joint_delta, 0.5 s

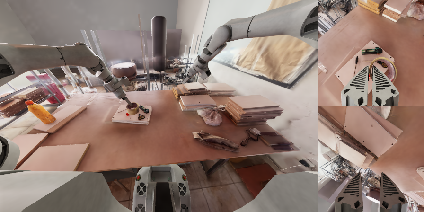R joints 50 -38 -125 -78 -86 46 -3, 628 -214 259, 61 11 -78, -56 76 -33, 74. L joints -33 62 107 -96 -62 57 -38, 448 250 135, 22 -30 -93, -78 -63 1, 13. Base. Camera -107 25 566, 78 0 -63, 0 -100 0

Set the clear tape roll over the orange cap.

R500500500500500500500501 L511501546608603367384487 B500500500
